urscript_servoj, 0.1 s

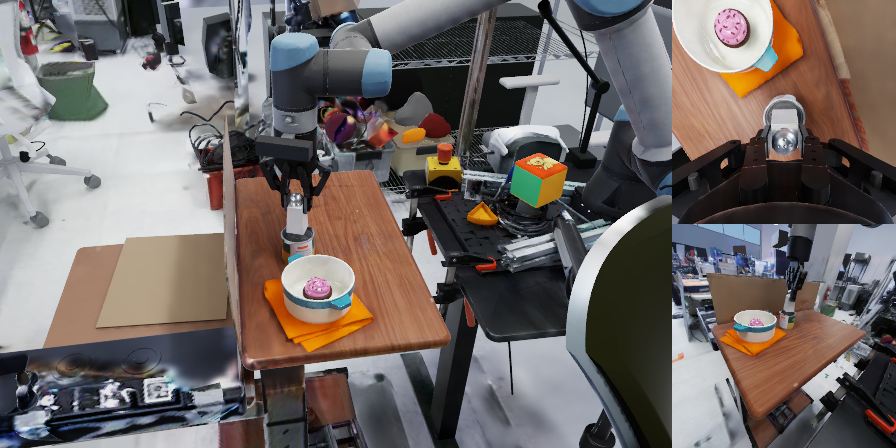R joints -185 -54 79 -116 -90 -75, 715 74 129, 1 0 -100, 94 -34 1, 28. Camera 758 949 675, -11 -82 -56, -99 12 2
servoj([-3.2265, -0.9378, 1.3802, -2.0185, -1.5728, -1.3075])
rq_move(170)

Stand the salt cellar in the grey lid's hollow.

servoj([-3.2240, -0.9228, 1.3896, -2.0414, -1.5728, -1.3053])
rq_move(255)
